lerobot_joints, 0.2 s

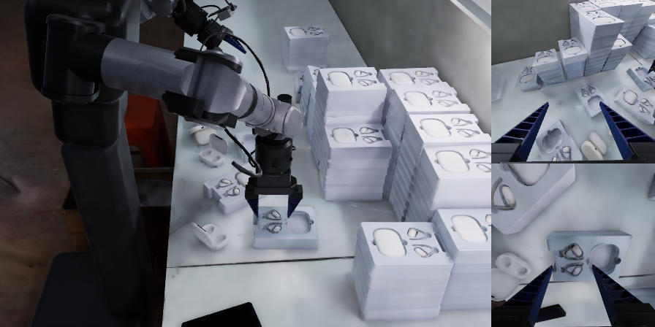R joints -87 -43 107 -80 -90 52 -117, 396 -181 64, 0 1 -100, 100 -7 0, 79. L joints 24 35 27 -143 56 59 97, 343 312 269, 79 -23 -57, -28 -96 -1, 103. Camera 266 -1056 935, 5 78 -62, 100 -7 0
{"right_j1.pos": -87.2, "right_j2.pos": -43.4, "right_j3.pos": 106.6, "right_j4.pos": -80.1, "right_j5.pos": -90.4, "right_j6.pos": 52.2, "right_j7.pos": -117.3, "right_grip.pos": 77, "left_j1.pos": 24.3, "left_j2.pos": 35.2, "left_j3.pos": 26.9, "left_j4.pos": -143.2, "left_j5.pos": 55.8, "left_j6.pos": 59.3, "left_j7.pos": 97.5, "left_grip.pos": 100}

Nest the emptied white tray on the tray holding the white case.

{"right_j1.pos": -86.6, "right_j2.pos": -43.5, "right_j3.pos": 107.0, "right_j4.pos": -80.1, "right_j5.pos": -89.9, "right_j6.pos": 51.6, "right_j7.pos": -117.1, "right_grip.pos": 76, "left_j1.pos": 24.3, "left_j2.pos": 35.2, "left_j3.pos": 26.9, "left_j4.pos": -143.2, "left_j5.pos": 55.8, "left_j6.pos": 59.3, "left_j7.pos": 97.5, "left_grip.pos": 100}
